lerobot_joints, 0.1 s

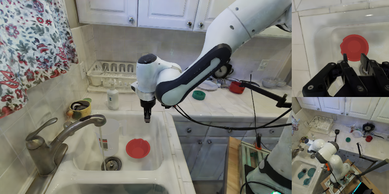R joints -1 15 5 -125 -24 139 -2, 561 8 94, 5 -23 -97, -46 86 -23, 35. Camera 312 532 569, 39 -76 -51, -87 -49 6
{"j1.pos": -0.6, "j2.pos": 14.6, "j3.pos": 5.4, "j4.pos": -125.2, "j5.pos": -24.4, "j6.pos": 139.0, "j7.pos": -2.4, "grip.pos": 40}

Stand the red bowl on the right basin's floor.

{"j1.pos": -2.2, "j2.pos": 11.7, "j3.pos": 6.7, "j4.pos": -125.9, "j5.pos": -19.3, "j6.pos": 136.3, "j7.pos": -8.4, "grip.pos": 39}
